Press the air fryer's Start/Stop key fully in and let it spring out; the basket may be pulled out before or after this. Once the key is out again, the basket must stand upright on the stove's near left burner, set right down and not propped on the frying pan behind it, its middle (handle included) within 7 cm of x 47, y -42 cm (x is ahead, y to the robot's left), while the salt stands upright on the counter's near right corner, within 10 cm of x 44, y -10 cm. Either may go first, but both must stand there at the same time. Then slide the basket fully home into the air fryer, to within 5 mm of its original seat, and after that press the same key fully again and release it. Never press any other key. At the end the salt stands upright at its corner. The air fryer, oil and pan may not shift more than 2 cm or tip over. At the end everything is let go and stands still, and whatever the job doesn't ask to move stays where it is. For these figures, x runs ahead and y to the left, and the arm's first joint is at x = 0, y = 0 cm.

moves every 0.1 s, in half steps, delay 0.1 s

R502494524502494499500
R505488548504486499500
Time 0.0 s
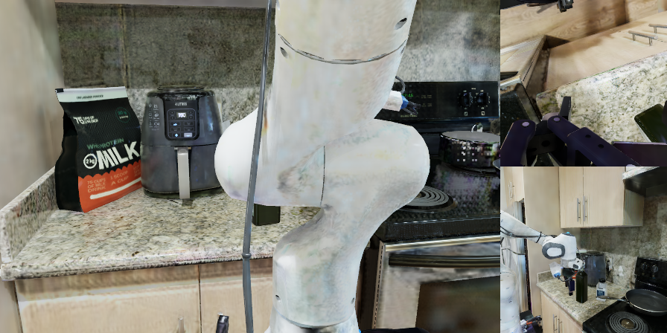C515 R544552447485599505402484515087e526453332

R506482577508478498500
R510476599510474497500
R513478604508472498500
R512478609508472498500
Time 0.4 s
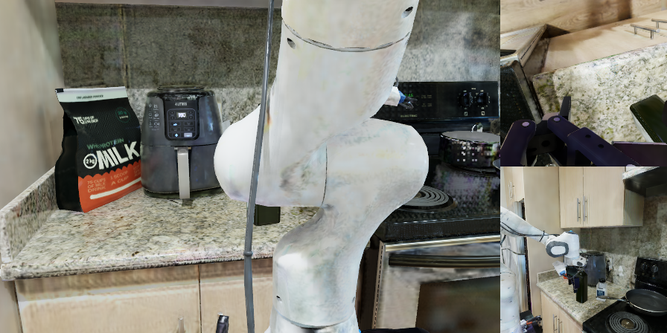C515 R544550455486599507401486506087e528451337

R513478610508470498500
R511478613508470500500
R508480616510470499500
R504480617510468497500
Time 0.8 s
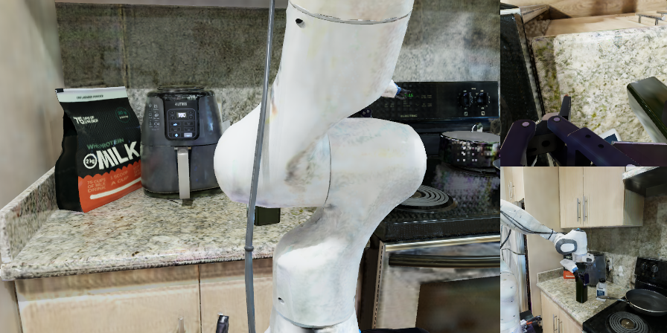C515 R545546470486599510401487490087e531448351

R502482617510468497500
R494486617510468497500
R489488617510468497500
R487490615512468497500
